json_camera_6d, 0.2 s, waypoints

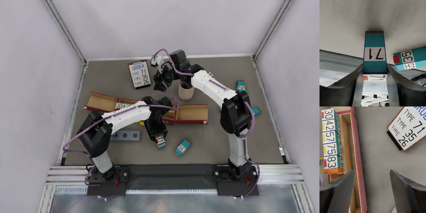R -15 -119 957, -79 8 61, 30 -81 50, 62. L -2 159 926, 9 56 82, 92 -36 15, 36. Camera 965, -5 -49 -87
{"right": {"position": [-0.015, -0.119, 0.957], "rotation": [-0.529, -0.578, -0.621, 0.303, -0.813, 0.498], "gripper": 0.062}, "left": {"position": [-0.002, 0.159, 0.926], "rotation": [-0.384, -0.745, 0.546, 0.919, -0.365, 0.148], "gripper": 0.036}}

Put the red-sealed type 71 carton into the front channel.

{"right": {"position": [-0.015, -0.119, 0.957], "rotation": [-0.529, -0.578, -0.622, 0.302, -0.813, 0.498], "gripper": 0.062}, "left": {"position": [-0.009, 0.136, 0.893], "rotation": [-0.398, -0.740, 0.543, 0.912, -0.381, 0.150], "gripper": 0.024}}
